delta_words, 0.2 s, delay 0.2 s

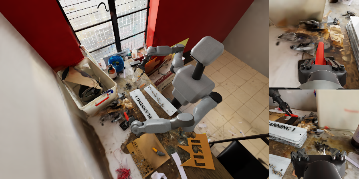R 27 1051 837, -50 60 -63, -79 -1 61, 89. L -69 1118 335, -32 81 49, 84 0 55, 33. Camera 1193, 0 86 52, 100 0 0

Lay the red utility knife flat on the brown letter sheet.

L right 79 down 9 near 165 tipaway 2 cw 3 tipleft 1 close 18
